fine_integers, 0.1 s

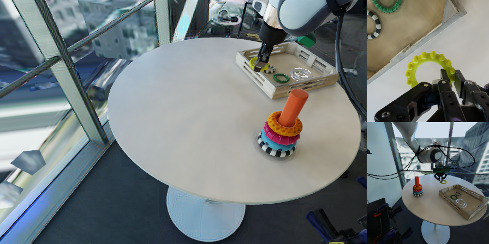R 716 -11 114, 18 -8 -98, -66 73 -17, 14. Camera 281 510 499, 61 -32 -72, -47 -88 -1
71555,-1150,11360,-10853,27945,-2022,1363

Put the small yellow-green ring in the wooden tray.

74299,-4657,11229,-10958,27619,-1930,0
